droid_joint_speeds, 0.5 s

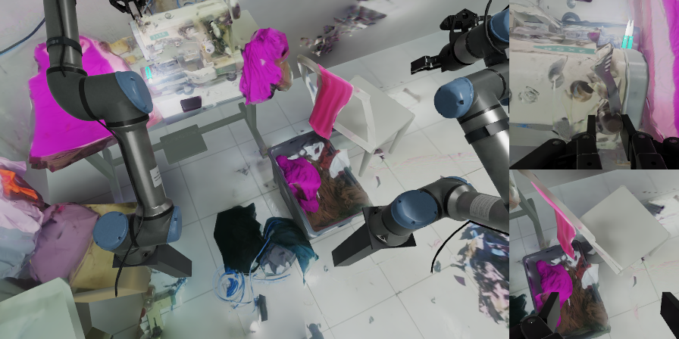R joints -72 -54 -112 -77 82 15, 374 -530 408, 47 0 -88, 1 -100 1, 88. L joints -84 -131 -28 -105 90 -198, 784 422 365, 10 1 -100, -38 92 -2, 24. Camera -254 24 1093, 44 -1 -90, -7 -100 -2

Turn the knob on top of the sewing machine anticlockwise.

[0.00, 0.00, 0.00, 0.00, 0.00, 0.00, 0.00, 0.00, 0.01, -0.01, 0.00, 0.01, -0.99, 1.00]
